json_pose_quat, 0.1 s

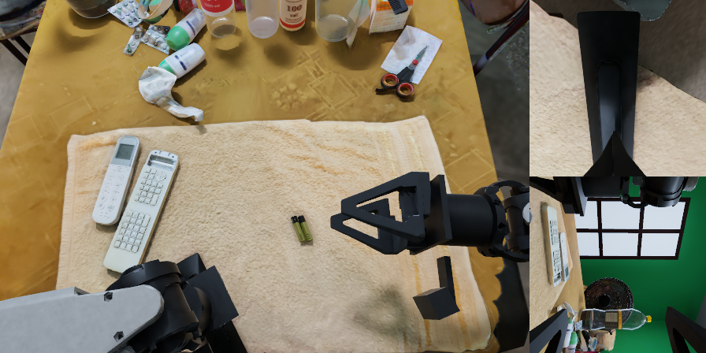R 446 -27 186, 0 100 0, 0 0 100, 77. L 336 151 47, -1 -1 -100, -53 85 0, 0. Camera 338 41 584, 35 6 -93, 5 -100 -5
{"right": {"position": [0.446, -0.027, 0.186], "rotation": [0.003, 0.000, 0.706, 0.708], "gripper": 0.077}, "left": {"position": [0.336, 0.151, 0.047], "rotation": [0.005, 0.273, -0.962, 0.001], "gripper": 0.000}}

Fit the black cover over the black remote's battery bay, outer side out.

{"right": {"position": [0.443, -0.024, 0.185], "rotation": [0.000, 0.000, 0.707, 0.708]}, "left": {"position": [0.336, 0.150, 0.044]}}
